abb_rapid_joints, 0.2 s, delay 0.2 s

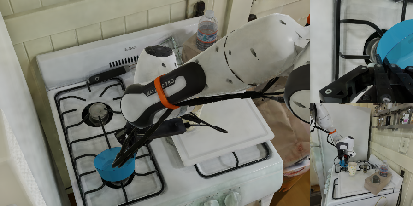R joints 18 13 6 -132 30 144 7, 463 266 83, -10 31 -95, 15 94 29, 4. Camera -99 554 1116, 52 -33 -79, -54 -84 0
MoveAbsJ [18.4,12.9,6.4,-132.4,29.9,143.9,7.1], vmax, fine, tool0;
g_MoveTo 3.7;

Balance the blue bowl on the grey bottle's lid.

MoveAbsJ [20.1,5.3,5.2,-134.7,26.2,142.6,11.3], vmax, fine, tool0;
g_MoveTo 0.2;
